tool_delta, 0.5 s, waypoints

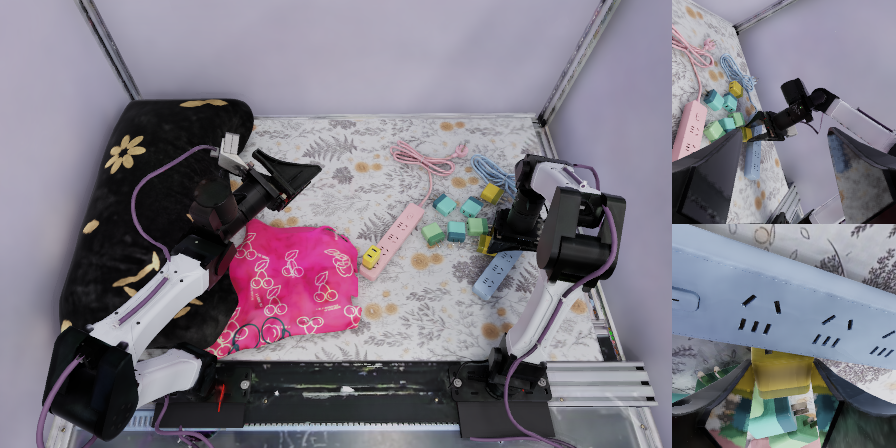R 371 937 500, 5 99 -16, -31 -13 -94, 41. L -62 656 498, 65 -2 76, 32 -90 -29, 68. Camera 964, -1 86 51, 100 1 0

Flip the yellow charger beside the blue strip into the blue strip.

R495507475500497499485 L386471567490487525502
